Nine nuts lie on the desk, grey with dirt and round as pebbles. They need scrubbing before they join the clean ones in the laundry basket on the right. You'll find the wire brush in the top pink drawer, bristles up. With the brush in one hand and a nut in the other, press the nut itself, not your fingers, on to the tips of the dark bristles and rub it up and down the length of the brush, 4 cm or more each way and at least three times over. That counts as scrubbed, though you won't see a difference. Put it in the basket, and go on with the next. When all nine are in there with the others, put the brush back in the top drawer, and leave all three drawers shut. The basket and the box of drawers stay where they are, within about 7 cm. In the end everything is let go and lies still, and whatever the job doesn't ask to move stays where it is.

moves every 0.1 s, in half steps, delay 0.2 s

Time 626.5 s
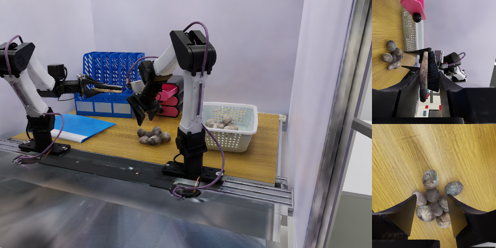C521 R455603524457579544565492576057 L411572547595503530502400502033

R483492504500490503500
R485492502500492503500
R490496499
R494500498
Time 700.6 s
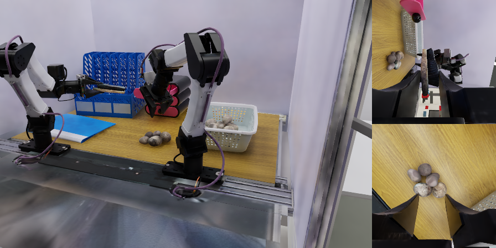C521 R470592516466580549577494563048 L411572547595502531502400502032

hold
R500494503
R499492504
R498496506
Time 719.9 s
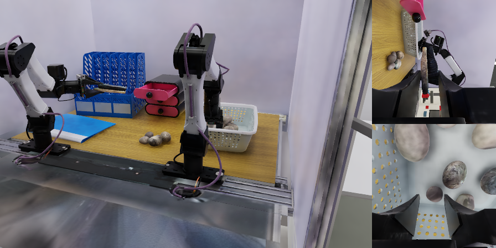C521 R525615511503595533600501490045 L411572547595502530502400501031

R491476489503468500500
R483452480504438501500
R479414479513408501500
R476384487523392501500
R479364500531386501500
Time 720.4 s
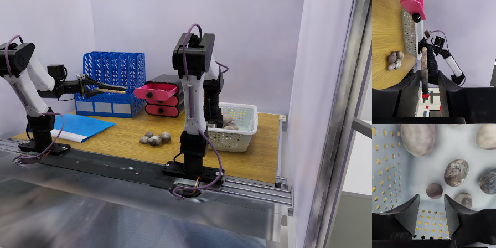C521 R524613509499595533600499504045 L411572547595502530502400501031

R476364503534386501500
R459386501533388499500
R445404502532390496500
R419434504534390495523
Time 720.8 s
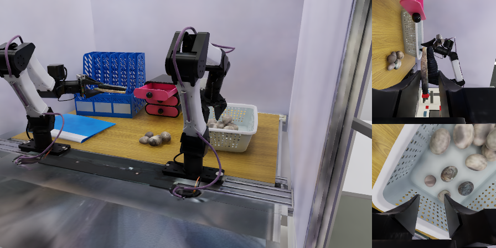C521 R525594511485589542587492548045 L411572547595502530502400501031

R404450506536392495523
R382470511536394495517
R369484513538398496500
R353510513534408498500
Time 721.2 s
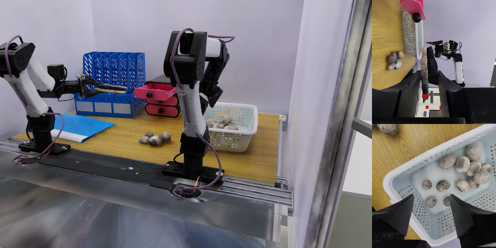C521 R519586511471585543560481578067 L411572547595502530502400501031

R346530515531418498500
R355544514524442503500
R369552513517466507500
R408550502508484507500
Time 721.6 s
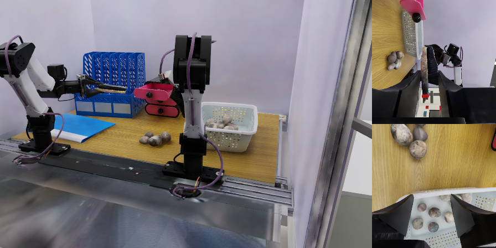C521 R495588512453581535511466594068 L411572547595502530502400501031

R436542494502492504500
R466518502
R483506507
R493500508
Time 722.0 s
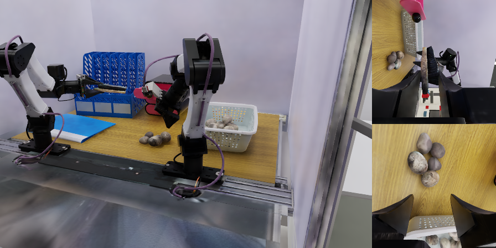C521 R480597509448580528497465594068 L411572547595502530502400501031

R495500503
R493502499
R493502499
R493502499
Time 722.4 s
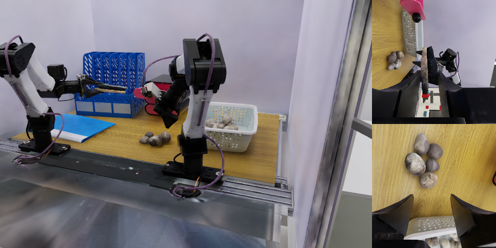C521 R479597511448580530498463593068 L411572547595502530502400501031

R496502499
R496502499
R497502497
hold
